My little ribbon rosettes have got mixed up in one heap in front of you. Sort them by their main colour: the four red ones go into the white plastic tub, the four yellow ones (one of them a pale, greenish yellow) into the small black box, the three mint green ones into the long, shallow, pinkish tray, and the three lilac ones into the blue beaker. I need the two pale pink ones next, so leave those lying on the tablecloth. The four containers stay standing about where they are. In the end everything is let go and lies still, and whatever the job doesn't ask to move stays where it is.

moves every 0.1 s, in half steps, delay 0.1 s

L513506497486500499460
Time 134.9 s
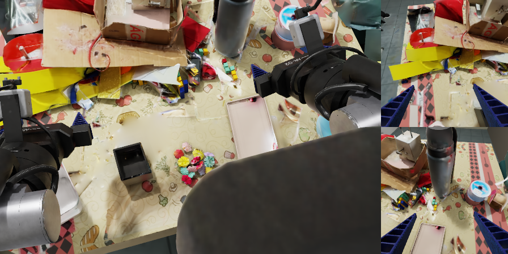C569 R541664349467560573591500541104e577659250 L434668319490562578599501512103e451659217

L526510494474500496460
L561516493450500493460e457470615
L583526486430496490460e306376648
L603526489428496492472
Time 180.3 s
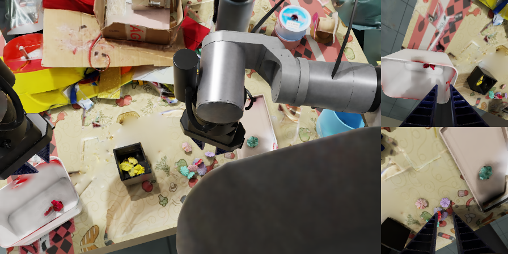C569 R510698312499600499593501462028e574623303 L432671296500600499571500571023e401595242

R503550497
R501536496
R500522498
R500516498
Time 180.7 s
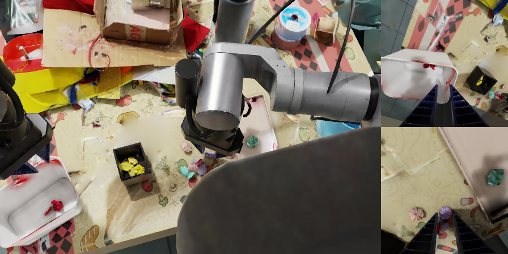C569 R511706312500600499593500462028e573626302 L432671296500600499571500571023e401596242

R498508500500500500471
R498504498500500500471
R498500498500500500484
R498500498500500500486
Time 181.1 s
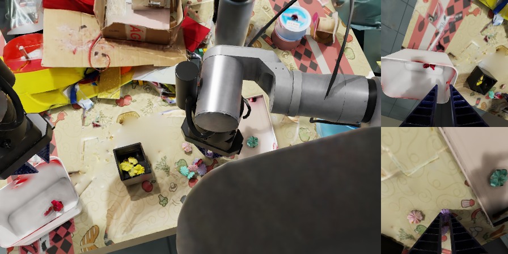C569 R510707312500600499592500462014e573626302 L432671296500600499571500571023e401596242

R498500498500498500486
R498500498500498500486
R500482500
R500464500
R499438504
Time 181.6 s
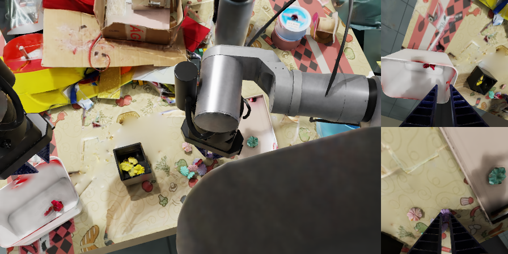C569 R510703311500600499593500463014e573625302 L432671296500600499571500571023e401596242

R500424502
R497448503
R497482503
hold
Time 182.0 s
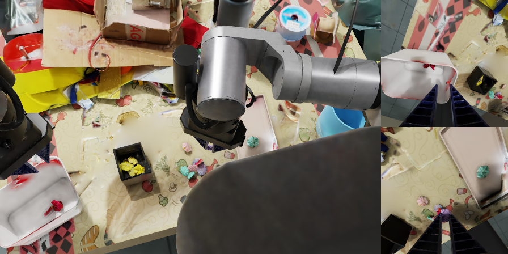C569 R510694311499600499593500463014e575621304 L432671296500600499571500571023e401596242

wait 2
R518486504
R531474507
R562450514
R585434515
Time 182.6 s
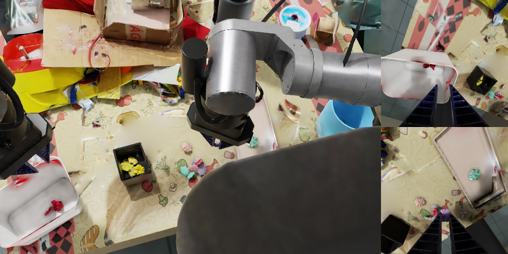C569 R517688312500600498593500463014e581617305 L432671296500600499571500571023e401596242

R600426521e598432500
R600426519e598424492
R605428524
R606434522
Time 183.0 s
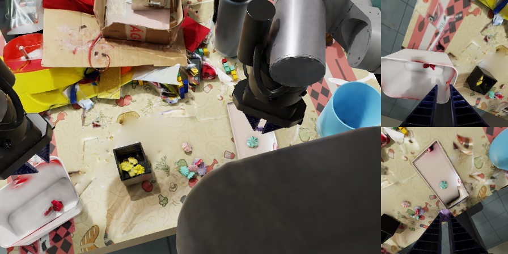C569 R538673317500600499593500463014e600605302 L432671296500600499571500571023e401596242

R614444522
R618450523
R620470523
R622488524
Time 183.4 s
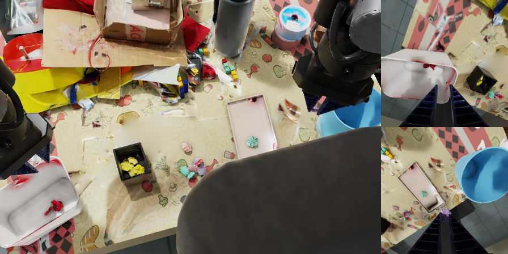C569 R562663321499600499593500464014e616594293 L432671296500600499571500571023e401596242

R605534518
R585570515
R552600504
R528612502
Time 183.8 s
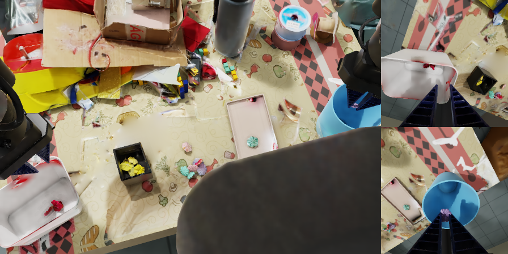C569 R579675325500600500593500463014e624592285 L432671296500600499571500571023e401596242

R507600495
R505580495
R502554498
R501538496
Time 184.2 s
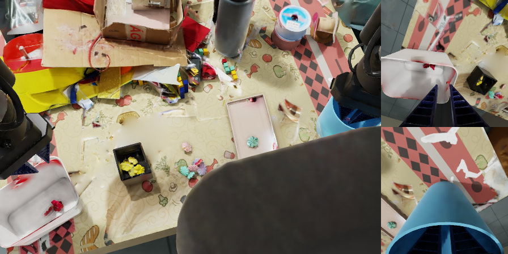C569 R580692325500600499593500463014e624599285 L432671296500600499571500571023e401596242

R500518500
R500506500
hold
hold
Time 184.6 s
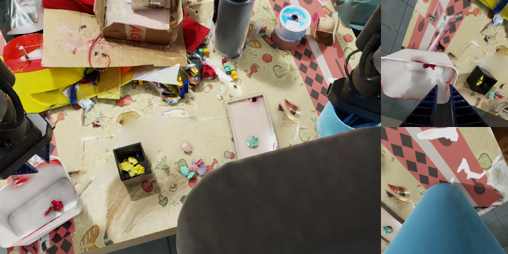C569 R580694325499600499593500462014e623601286 L432671296500600499571500571023e401596242

hold
R498500502
R495498503
R495498503500500500514
R500500502500502500506
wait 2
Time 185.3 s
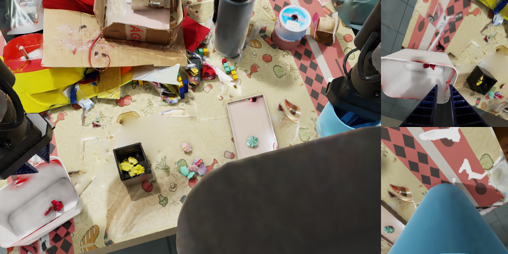C569 R580693325499600499593500462021e623601286 L432671296500600499571500571023e401596242

hold
hold
hold
R500480500
R500458500
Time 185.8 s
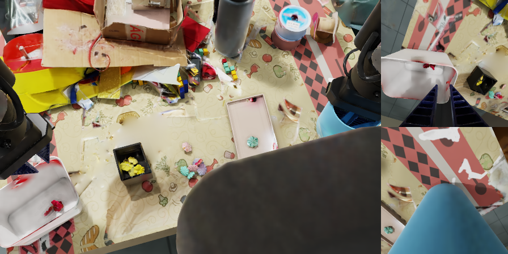C569 R580693325499600498592500462020e623599286 L432671296500600499571500571023e401596242

R496416501502498500500
R494386501
R472378498502484500500
R451386489502474500500
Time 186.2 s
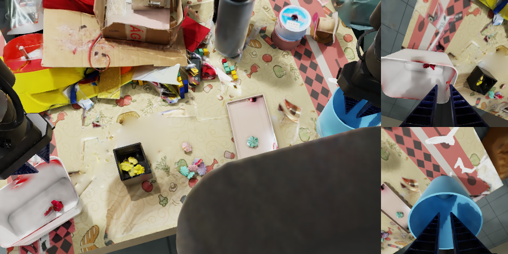C569 R578673324500600498594500465020e623593287 L432671296500600499571500571023e401596242

R413424478502456500500
R390458471502444500500
R375498463500438502510
R379520466502438500510
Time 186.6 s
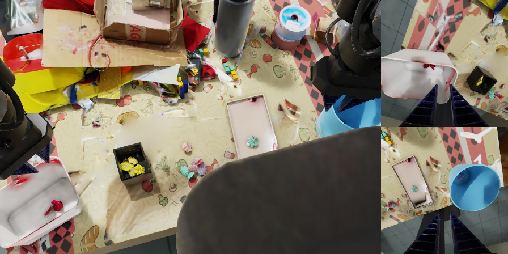C569 R554664318500600499600500505026e611596296 L432671296500600499571500571023e401596242

R382540461500438500507
R385550463500440500500
R391560465498444498500e398530542
R393564465498446498500e394524533
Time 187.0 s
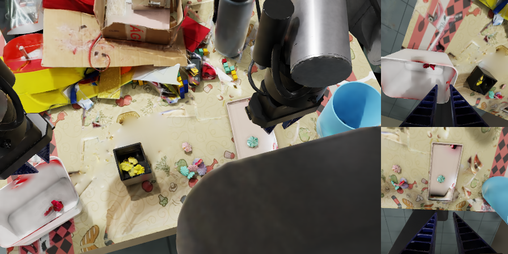C569 R530675311500600499589501546030e591606305 L432671296500600499571500571023e401596242

R398570470500448498500
R400576469500448500500
R414576472500456500500
R425574477500462498500
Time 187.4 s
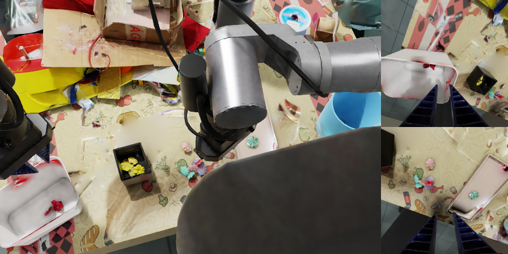C569 R512688305500600499570501572030e575612308 L432671296500600499571500571023e401596242

R452556485500476498500
R473540492500488500500
R492520500
R498506498
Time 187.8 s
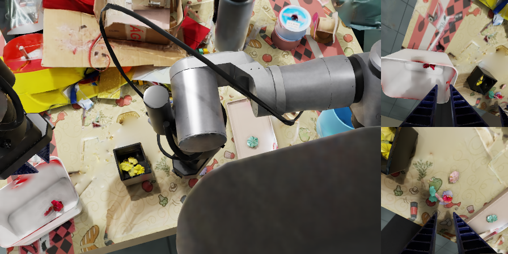C569 R505697303500600499561501579030e566616306 L432671296500600499571500571023e401596242

hold
hold
R502524500
R502548500
R503548497
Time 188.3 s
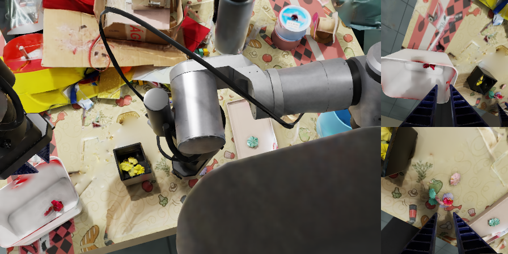C569 R506701304500600499561500579030e565618306 L432671296500600499571500571023e401596242

R500534498
R500520500
R500514498
R500506498500498500470
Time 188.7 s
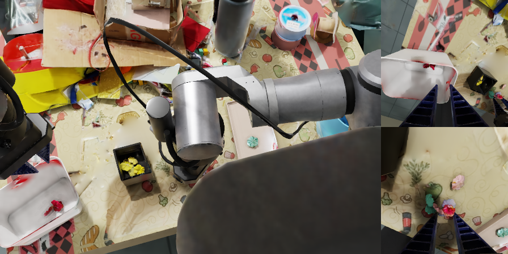C569 R506706304500600499561500579024e565621304 L432671296500600499571500571023e401596242

R500504498500498500470
R500502500500500500482
R500500500500500500483
R500500498500500500483
R498482498
R500464500
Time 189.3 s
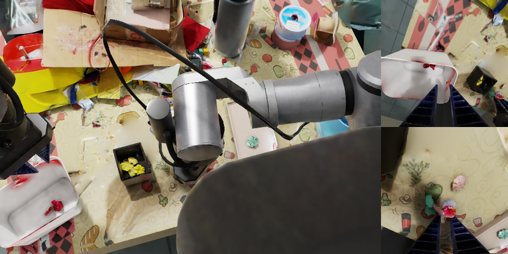C569 R506706303501600499560500580017e565620305 L432671296500600499571500571023e401596242

R499438504
R500422502
R496448501
R498482502
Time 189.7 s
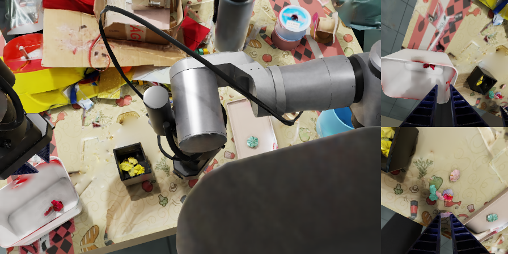C569 R505694303500600499560500580017e566616307 L432671296500600499571500571023e401596242

hold
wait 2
R518486504
R533474510
R563450521
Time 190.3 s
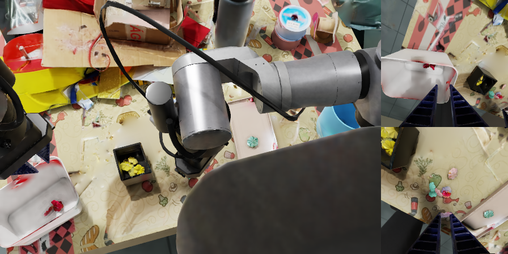C569 R509691304501600499561500579017e571613307 L432671296500600499571500571023e401596242

R586432526
R601426533
R603428532e602432493
R609430533e605428481
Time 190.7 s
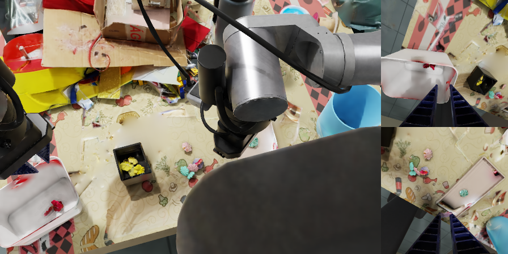C569 R529677310501600498561501579017e589603307 L432671296500600499571500571023e401596242

R607432535
R611442536
R615450535
R621468536
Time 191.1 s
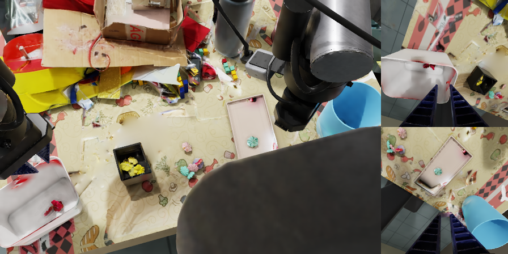C569 R553665317501600499560500580017e609591299 L432671296500600499571500571023e401596242

R623482538
R609526533
R594562530
R562598514
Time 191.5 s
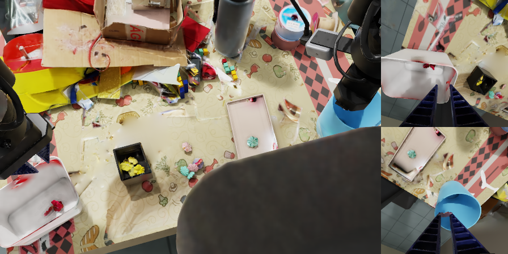C569 R575669325500600500560500580017e621586289 L432671296500600499571500571023e401596242

R536614506
R509606496
R505586495
R500556500
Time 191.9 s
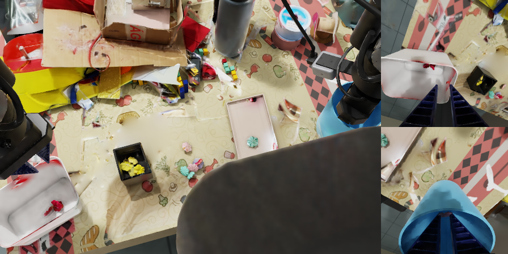C569 R579689326500600500560500580017e622593288 L432671296500600499571500571023e401596242

R500538498e496532501
R500518502e498522498
R498506498
hold
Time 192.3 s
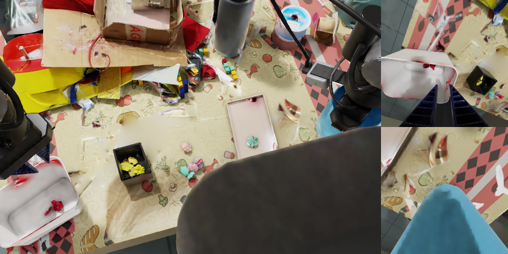C569 R579694325500600499561501579017e621597289 L432671296500600499571500571023e401596242

hold
hold
R502500502500500500514
R502498500
R502476500
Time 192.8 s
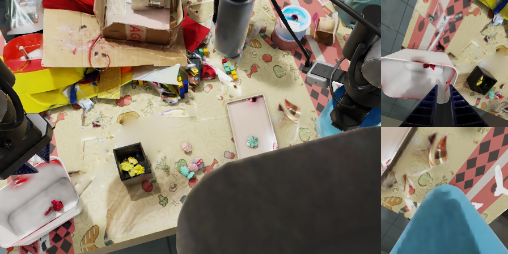C569 R579693326500600499561500580024e621596288 L432671296500600499571500571023e401596242

R502454500500500500495
R495410505502498500495
R492378500
R462376497502494500500
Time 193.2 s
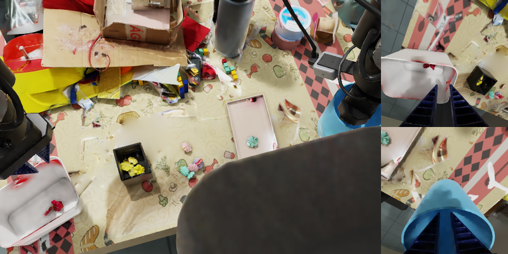C569 R579677325501600498561501580020e621591289 L432671296500600499571500571023e401596242

R433388489502490500500
R393430475502484502500
R373468471502482500500
R364506465500480500507
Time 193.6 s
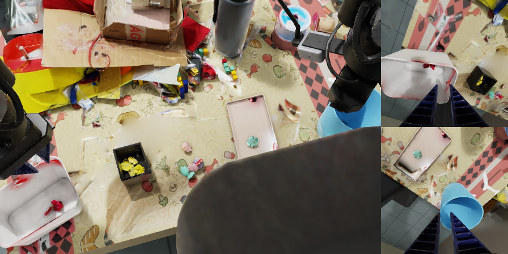C569 R560662320501600499554501584020e614589295 L432671296500600499571500571023e401596242

R370524466502480500507
R375540463500480500505
R377548466500482500500
R380558466500484500500
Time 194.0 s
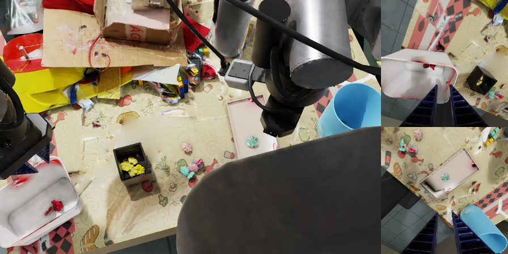C569 R534670313501600500542500591027e593599306 L432671296500600499571500571023e401596242

R384564467500484500500
R386570468498484500500e387530511
R388574470498486500500e385528500
R403574478500486498500
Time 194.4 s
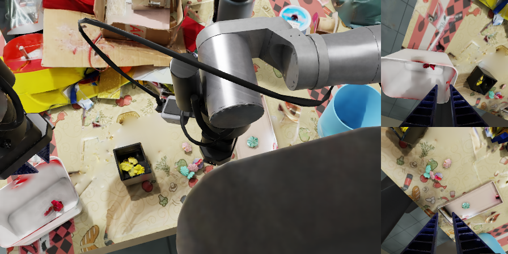C569 R507686306501600499530501595027e568608308 L432671296500600499571500571023e401596242

R413574476500488498500
R443558487500494500500
R469544493500496500500
R490524500
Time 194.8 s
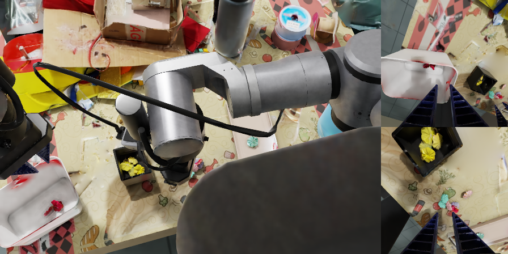C569 R497696303501600500525500597027e556613306 L432671296500600499571500571023e401596242

R497508497
hold
hold
R502526502
R502550502
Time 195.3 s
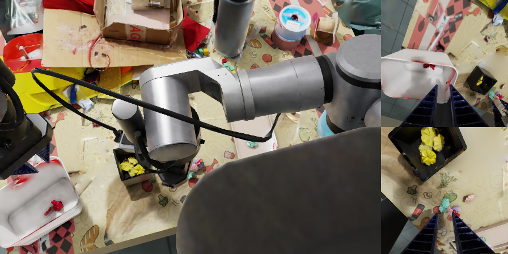C569 R496698303500600500525500597027e555615305 L432671296500600499571500571023e401596242

R502550498
R500538498
R500524500
R500514498
